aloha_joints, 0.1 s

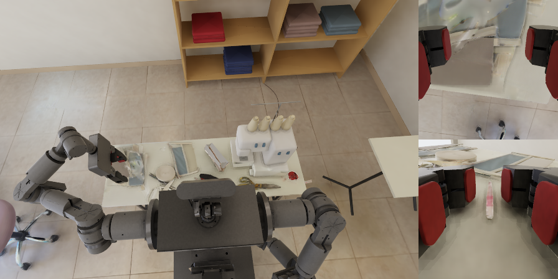R joints 51 -105 68 80 -68 34 -153, 273 50 21, 65 75 -16, 76 -66 -1, 44. L joints -141 -29 133 -123 -84 104 28, 340 467 112, 2 -10 -99, -100 -10 -1, 106. Camera -104 -7 1280, 46 -2 -89, -7 -100 -2
[-2.465, -0.502, 2.317, -2.150, -1.463, 1.821, 0.480, 1.00, 0.899, -1.840, 1.191, 1.397, -1.190, 0.595, -2.666, 0.41]

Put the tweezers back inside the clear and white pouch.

[-2.465, -0.502, 2.317, -2.150, -1.463, 1.821, 0.480, 1.00, 0.906, -1.844, 1.190, 1.391, -1.191, 0.591, -2.664, 0.34]
